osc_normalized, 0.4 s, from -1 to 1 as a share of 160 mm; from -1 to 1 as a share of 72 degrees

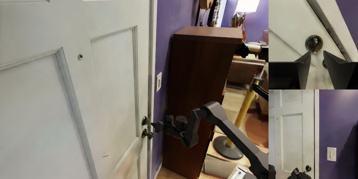R 554 -82 -67, 98 15 -11, 4 -77 -64, 27. Camera 115 494 609, 62 -60 -50, -71 -71 -4

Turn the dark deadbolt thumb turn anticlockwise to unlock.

[0.195, 0.020, -0.020, 0.004, -0.032, 0.010, 0.54]
